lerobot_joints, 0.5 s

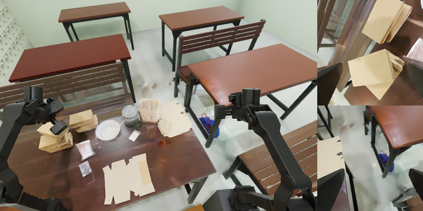R joints -1 70 74 -44 0 0, 354 -407 275, 76 -1 -65, -2 -100 -1, 86. L joints 4 91 96 -63 -8 51, 388 448 254, 52 17 -84, -57 -66 -49, 86. Camera -111 -55 854, 67 -2 -75, -6 -100 -3
{"right_j1.pos": -1.4, "right_j2.pos": 70.4, "right_j3.pos": 73.6, "right_j4.pos": -43.7, "right_j5.pos": -0.4, "right_j6.pos": 0.5, "right_grip.pos": 100, "left_j1.pos": 3.6, "left_j2.pos": 91.0, "left_j3.pos": 95.8, "left_j4.pos": -62.7, "left_j5.pos": -7.7, "left_j6.pos": 51.1, "left_grip.pos": 100}

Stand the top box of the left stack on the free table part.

{"right_j1.pos": -1.4, "right_j2.pos": 70.4, "right_j3.pos": 73.6, "right_j4.pos": -43.7, "right_j5.pos": -0.4, "right_j6.pos": 0.5, "right_grip.pos": 100, "left_j1.pos": 6.1, "left_j2.pos": 104.3, "left_j3.pos": 108.7, "left_j4.pos": -73.2, "left_j5.pos": -13.1, "left_j6.pos": 81.5, "left_grip.pos": 100}
